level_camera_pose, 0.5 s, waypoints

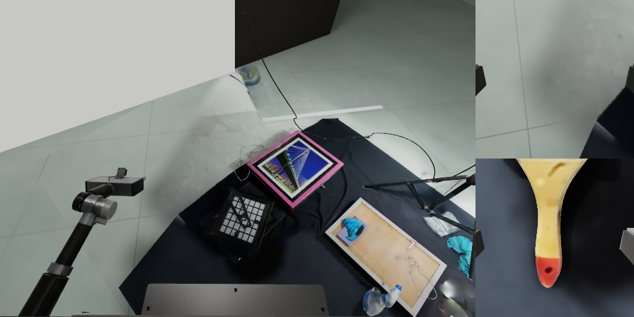R 613 1062 -163, -1 100 -1, 26 -1 -97, 81. L -406 745 489, -1 70 72, 100 3 -2, 82. Base. Camera 1107, 1 78 62, 100 -1 0
R653766209499600499526499403081 L399686372499570572600503498082 B500500500

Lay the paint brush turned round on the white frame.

R654766210500600500525500403049 L399686372499570571600503498082
